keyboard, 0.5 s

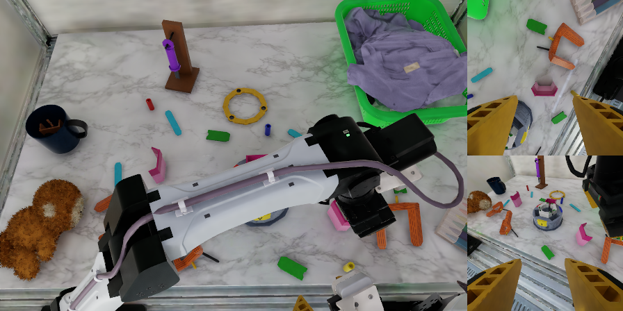R 106 542 44, -37 53 76, 91 4 41, 59. L 188 568 199, 32 94 12, 38 -1 -93, 77. Camera 696, -4 89 45, 100 5 0

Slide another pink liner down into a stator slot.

R> r1 w1 L> a3 f7 j1
